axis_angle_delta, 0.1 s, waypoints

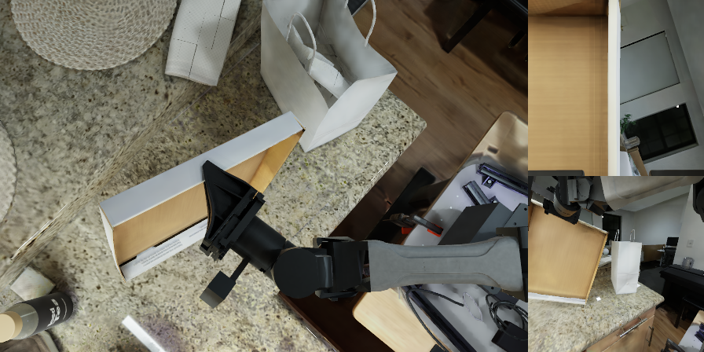R 538 284 443, 100 3 4, -2 -35 94, 7. Camera 422 309 1066, 8 -11 -99, -78 -63 0

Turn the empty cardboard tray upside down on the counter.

position: -0.6 3.6 -0.4; rotation: -0.65 -0.62 0.45 19.1; gripper: 0.0
